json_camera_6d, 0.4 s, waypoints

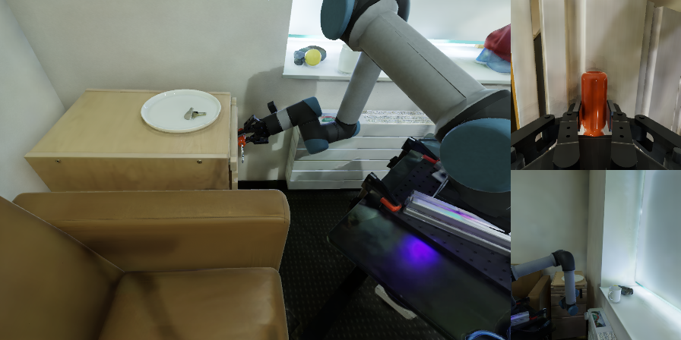R -48 -127 953, -90 34 28, 44 61 66, 28. Camera 516, 5 -70 -71
{"arm": {"position": [-0.048, -0.127, 0.953], "rotation": [-0.055, -0.717, 0.695, 0.438, 0.608, 0.662], "gripper": 0.028}}

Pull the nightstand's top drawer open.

{"arm": {"position": [-0.017, -0.122, 0.958], "rotation": [-0.049, -0.710, 0.702, 0.446, 0.613, 0.652], "gripper": 0.000}}
